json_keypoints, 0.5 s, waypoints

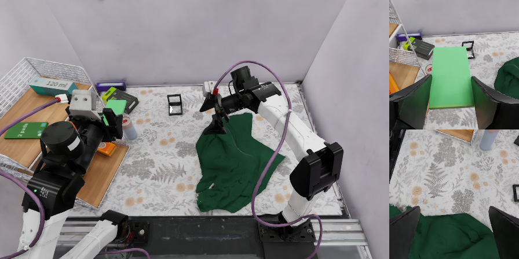R 324 -9 279, -9 91 -40, 99 11 3, 92. L 248 260 418, 99 -9 -14, -9 -100 1, 56. Camera -121 7 903, 55 2 -84, 0 -100 -3
{"right": {"points": [334.7, -118.4, 327.4, 268.6, -15.4, 277.1, 379.6, -2.8, 281.0]}, "left": {"points": [129.3, 271.2, 434.5, 244.1, 222.0, 418.3, 251.2, 298.0, 417.4]}}

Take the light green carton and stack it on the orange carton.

{"right": {"points": [316.3, -72.0, 339.7, 226.9, 14.6, 294.5, 333.0, 50.6, 292.5]}, "left": {"points": [142.9, 270.3, 400.2, 236.0, 193.1, 390.7, 254.4, 223.4, 390.5]}}
